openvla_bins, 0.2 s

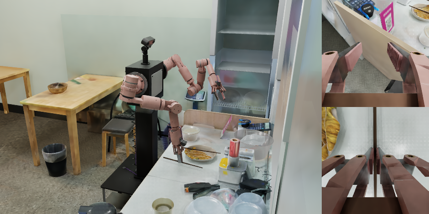R 110 302 1714, 15 95 26, -46 30 -83, 5. L 450 -66 2244, 24 89 -40, -94 11 -32, 49. Base. Camera 912, 0 -94 -34

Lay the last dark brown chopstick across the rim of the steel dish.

148 101 136 127 119 124 0 128 128 128 128 128 128 155 128 128 128
